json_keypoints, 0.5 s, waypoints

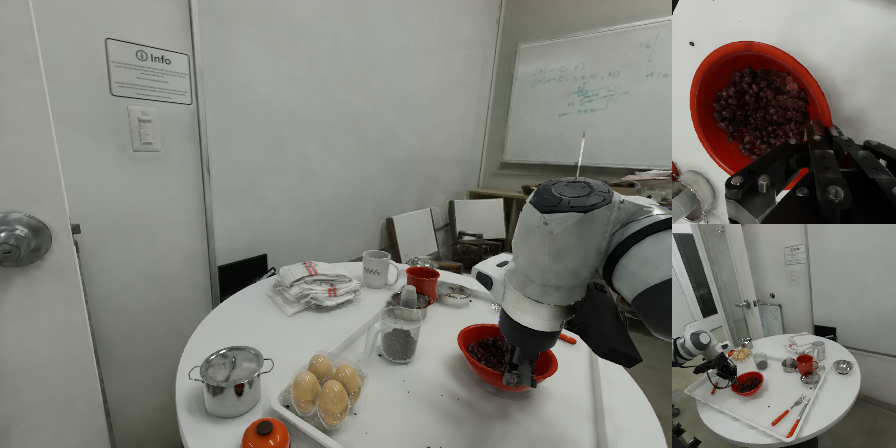R 490 75 59, 12 -33 -94, -33 88 -35, 4. Camera 422 612 424, 62 -74 -24, -76 -64 3
{"arm": {"points": [476.4, 114.5, 171.5, 494.1, 64.2, 63.4, 486.3, 84.8, 55.1]}}

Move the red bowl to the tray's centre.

{"arm": {"points": [472.0, 113.1, 169.6, 489.1, 64.6, 60.7, 482.6, 82.3, 53.7]}}
